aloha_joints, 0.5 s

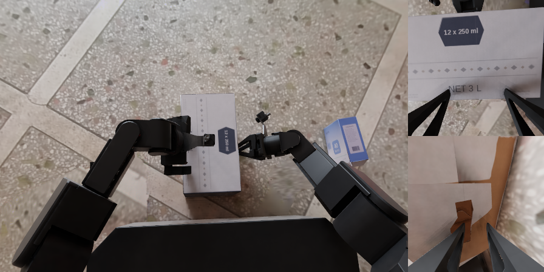R joints -30 12 56 -21 -104 39 59, 388 -80 68, -3 88 -47, 1 -47 -88, 39. L joints 26 -19 -39 75 22 -62 -60, 379 73 172, 1 -35 -94, -100 3 -2, 99. Camera 226 64 950, 23 -5 -97, -5 -100 4
[0.460, -0.335, -0.676, 1.306, 0.376, -1.080, -1.044, 0.99, -0.521, 0.213, 0.984, -0.361, -1.823, 0.682, 1.022, 0.39]

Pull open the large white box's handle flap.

[0.450, -0.326, -0.685, 1.295, 0.372, -1.074, -1.050, 1.00, -0.537, 0.196, 0.984, -0.330, -1.821, 0.701, 1.028, 0.40]
